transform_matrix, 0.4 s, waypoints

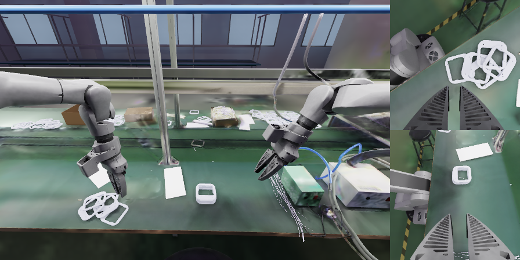R 336 -238 161, 0 41 -91, 100 0 0, 33. L 307 321 89, -12 -4 -99, 55 83 -10, 24. Base. Camera -117 24 627, 86 0 -50, 0 -100 0
right matrix: -0.001 1.000 -0.005 0.336 0.913 0.003 0.408 -0.238 0.408 -0.004 -0.913 0.161; gripper: 0.033
left matrix: -0.826 0.552 -0.116 0.307 0.559 0.828 -0.043 0.321 0.072 -0.100 -0.992 0.089; gripper: 0.024
base: 0.000 0.000 0.000

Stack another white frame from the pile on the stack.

right matrix: -0.001 1.000 -0.006 0.336 0.914 0.003 0.406 -0.238 0.406 -0.005 -0.914 0.161
left matrix: -0.535 0.833 -0.139 0.299 0.845 0.526 -0.097 0.434 -0.007 -0.169 -0.986 0.058
